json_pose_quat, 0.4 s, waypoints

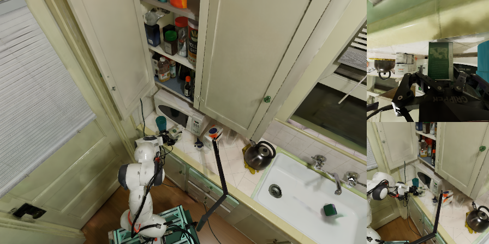R 564 -349 72, 23 -87 -43, 97 26 0, 89. Camera -208 -160 1372, 55 -19 -81, -33 -95 0
{"arm": {"position": [0.564, -0.349, 0.072], "rotation": [0.422, 0.515, 0.672, -0.324], "gripper": 0.089}}

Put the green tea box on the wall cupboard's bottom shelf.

{"arm": {"position": [0.568, -0.348, 0.072], "rotation": [0.426, 0.506, 0.681, -0.315], "gripper": 0.045}}
